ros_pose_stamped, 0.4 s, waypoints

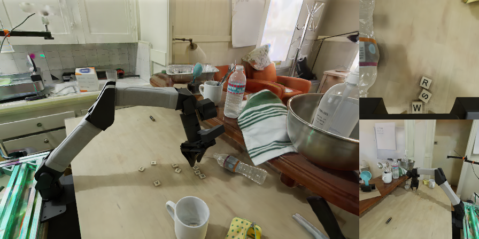R 467 -176 29, 11 -45 -88, -97 -23 0, 34. Camera 125 -590 488, 48 74 -47, 85 -53 3
pose: {position: {x: 0.4674, y: -0.1763, z: 0.0291}, orientation: {x: 0.760, y: -0.604, z: 0.188, w: 0.149}}
gripper: {position: 0.0342}

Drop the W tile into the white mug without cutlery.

pose: {position: {x: 0.4693, y: -0.1768, z: 0.0141}, orientation: {x: 0.760, y: -0.604, z: 0.188, w: 0.149}}
gripper: {position: 0.0336}
